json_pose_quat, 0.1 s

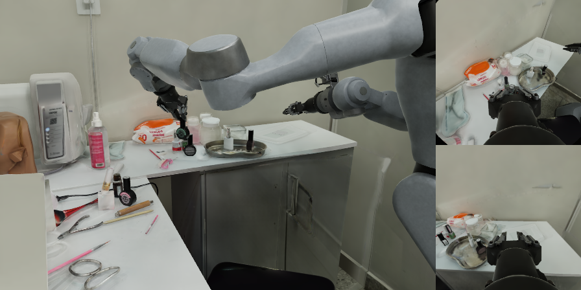R 526 -115 130, 89 -26 -37, -28 -96 0, 34. L 679 220 131, 34 -60 -72, -87 -50 1, 17. Camera -255 902 438, 71 -63 -32, -66 -75 0
{"right": {"position": [0.526, -0.115, 0.130], "rotation": [0.079, 0.820, -0.116, 0.555], "gripper": 0.034}, "left": {"position": [0.679, 0.220, 0.131], "rotation": [0.190, 0.803, -0.463, 0.324], "gripper": 0.017}}

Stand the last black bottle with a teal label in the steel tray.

{"right": {"rotation": [0.079, 0.820, -0.115, 0.555], "gripper": 0.035}, "left": {"position": [0.659, 0.209, 0.145], "rotation": [0.190, 0.801, -0.465, 0.325], "gripper": 0.002}}
